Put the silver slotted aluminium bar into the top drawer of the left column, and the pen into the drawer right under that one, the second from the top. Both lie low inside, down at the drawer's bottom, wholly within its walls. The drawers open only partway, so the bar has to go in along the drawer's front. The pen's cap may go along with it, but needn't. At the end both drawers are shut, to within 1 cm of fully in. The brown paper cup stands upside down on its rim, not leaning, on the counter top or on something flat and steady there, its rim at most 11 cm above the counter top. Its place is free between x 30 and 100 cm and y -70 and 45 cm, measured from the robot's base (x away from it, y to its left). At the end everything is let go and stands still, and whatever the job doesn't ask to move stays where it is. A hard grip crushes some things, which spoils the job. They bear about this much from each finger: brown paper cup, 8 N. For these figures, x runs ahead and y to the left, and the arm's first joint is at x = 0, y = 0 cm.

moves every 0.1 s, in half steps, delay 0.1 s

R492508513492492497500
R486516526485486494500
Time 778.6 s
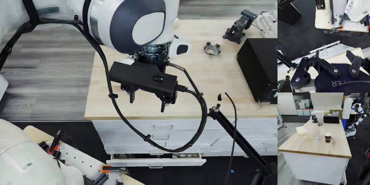C555 R511619321499597477406507535088e427529257

R469534556470468487500
R459548581454454481500
R446566611440440472500
R439578630430430467500
R435586641429424462500
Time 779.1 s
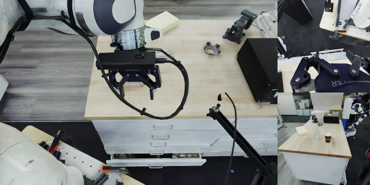C555 R501627335520588456403523501088e432527269

R436588648429420460500
R437586652435418461500
R439584656438418460500
R439588656444418461500
R438592658447418461500
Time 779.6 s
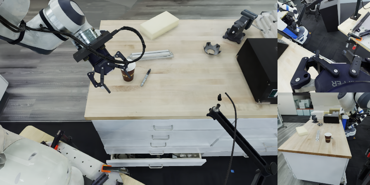C555 R487643360567557452428533439088e438529300

R441604657453418464500
R443612655459420465500
R449620652465424468500
R452626648469426469500
R455632645472430471500
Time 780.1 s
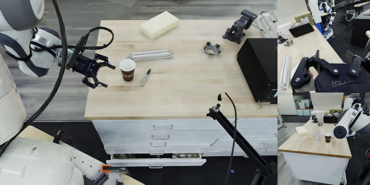C555 R476664386594532487479521404088e436544330

R457634641474430474500
R460630633474434474500
R465622628476438476500
R473596607479450478500
R480574590485462481500
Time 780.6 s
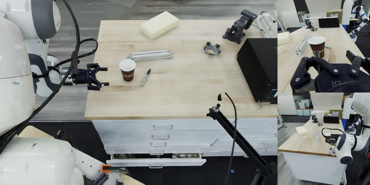C555 R468688408595520525525505403088e432563348

R488540561490478488500
R493516541495488491500
R498500528497496493500
R499492522
R501492518
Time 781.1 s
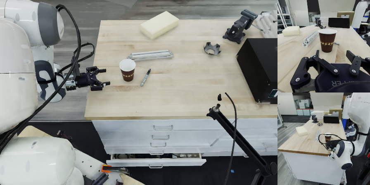C555 R467694413593518533533500406088e429571353

R501494516
R500496512
R501498508
hold
hold
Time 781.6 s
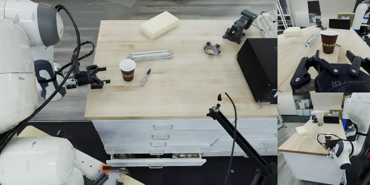C555 R467693415593516533534499406088e429571353

hold
hold
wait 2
R521504507
R544508515
R573516526
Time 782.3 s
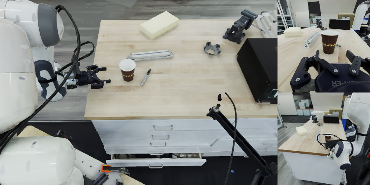C555 R468692416593515534534499406088e430572353

R592528533
R598534534499500506500
R594534533499502508500
R577530526499502508500
R559524522499502508500
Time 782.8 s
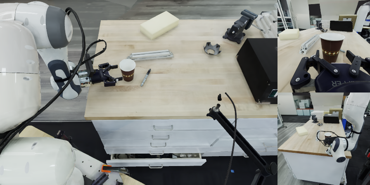C555 R486695422593513534534499406088e435575355

R546520519499500508500
R540518518497500508500
R526518512497500508500
R517518507497500508500
R508518503499500508500
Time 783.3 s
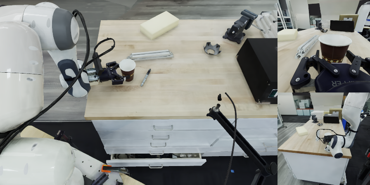C555 R493695425593513534534499406088e438576355

R502516500499500508500
R502516500499500508485
R502516500499500508485
R504512501499502506488
R504508499
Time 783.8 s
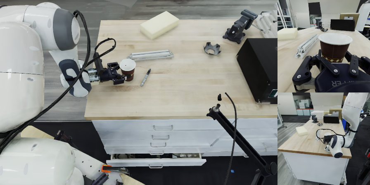C555 R493696425593514534535499406073e439576355

R503492496
R501474496
R499458496
R497440495
R495444491
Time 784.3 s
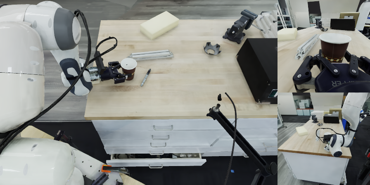C555 R494694427593516534534500406073e439575355

R492454485
R493468481
R491478478
R493480479
R493482481
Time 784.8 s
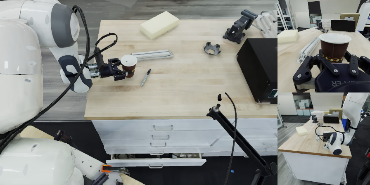C555 R494691427593516534535500406073e439572353

R495480483
R496484487
R498488489
R499494494
hold
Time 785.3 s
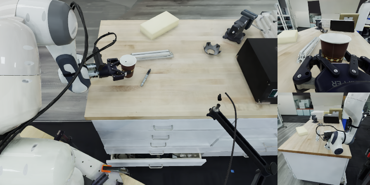C555 R493688425593517534534500406073e439569352

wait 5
R502504502
R502504502
R500504502
R500504502
R493500503514500504500
R487496504527502506500
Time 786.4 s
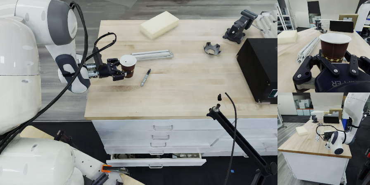C555 R493688425593516533534500406073e439569352

R473486506559506513500
R461478504584510519500
R449472504607512525500
R443468501623514528500
R439466502631514529500
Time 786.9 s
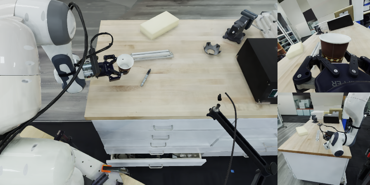C555 R487684425594510533525548416073e437569352

R439466502635514530500
R439472504635514530500
R441476505637514528500
R441488505638512526500
R441500503638510522500
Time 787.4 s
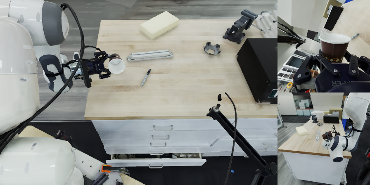C555 R475677424596501529505597478073e432572353

R441516501639506518500
R441528499640504514500
R442538497640504512500
R442542497640504510500
R441544499640504508500
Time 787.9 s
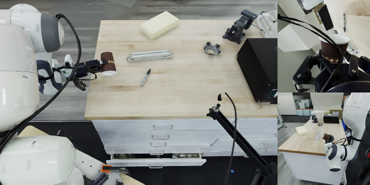C555 R465681422597490521495581559073e424583356

R441544499640504508500
R445544499633504507500
R447544502622504507500
R461552504592504505500
R470560507566504503500
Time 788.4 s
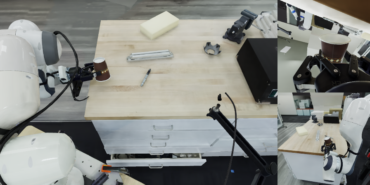C555 R456688419599485508494518598073e418598358

R482560509541502498500
R490556511525502498500
R492536509517500497500
R492518511513500496500
R492508513511498498500
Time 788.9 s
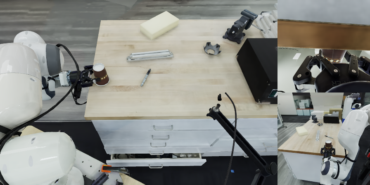C555 R455696419599484503497504600073e416609358

R492508515508496499500
R492508515508496499500
R492506515508496499500
R494506513506496499500
R494506509504496499500
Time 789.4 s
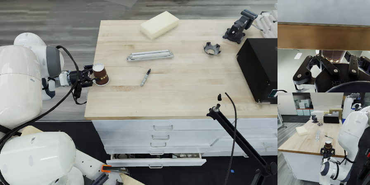C555 R454697420599483503497502600073e415610358

R497506506
R499506504
R502504502
R502504502
R502504502
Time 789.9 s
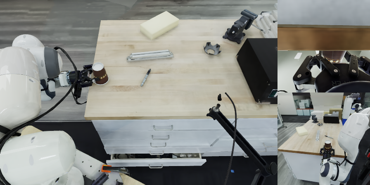C555 R453697420598482504496500600073e413612357

R502504502
R502504500
R502504500
R502504500
R502504500
R502504500
R502504500500500502515
R502504500500500502515
R502502500500500502512
R503488494
R481484493
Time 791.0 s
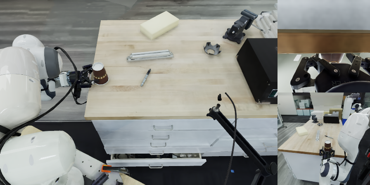C555 R453699421599485505495500600088e413612357

R457482491
R423480490
R394478489
R382478489499502494500
R384478490497502493500
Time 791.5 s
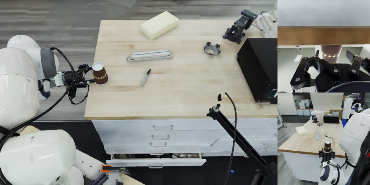C555 R442698421599487506494498600088e409613356

R422484492495504493500
R457488493495506493500
R487490494495508493500
R499490496495508493500
R499488496495506493500
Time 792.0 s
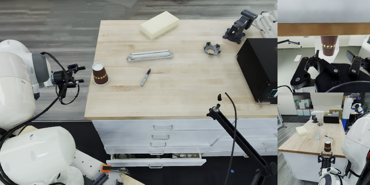C555 R433698420599486507493498600088e403616353

R497486495495506493500
R497488495497504495500
R494492497
R494496497
R494498499
